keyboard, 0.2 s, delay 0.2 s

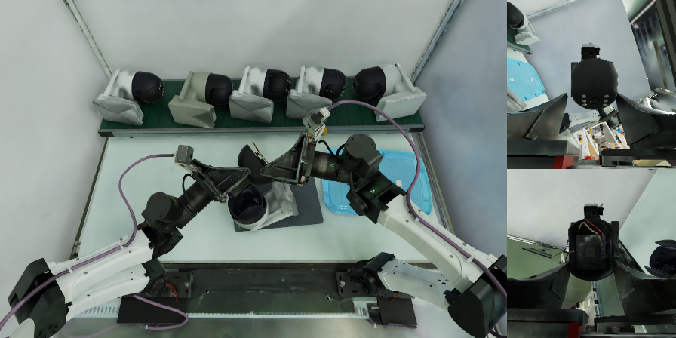R 19 608 351, -97 0 24, 10 91 40, 73. L -30 618 354, 74 -36 57, -13 -91 -40, 86. Camera 951, -2 86 51, 100 2 0

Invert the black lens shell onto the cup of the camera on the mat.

R> a1 s2 x40 L> r1 x41
